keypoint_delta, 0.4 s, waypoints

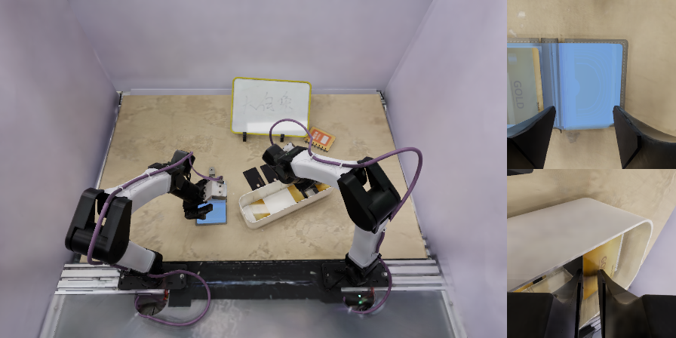R 218 892 454, 52 75 42, 68 -65 32, 16. L -157 924 374, 55 83 -3, 5 -7 -100, 63. Camera 957, 1 87 49, 100 -1 0

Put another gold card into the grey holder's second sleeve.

R498489499503497502488513495 L501503500505497494503500503
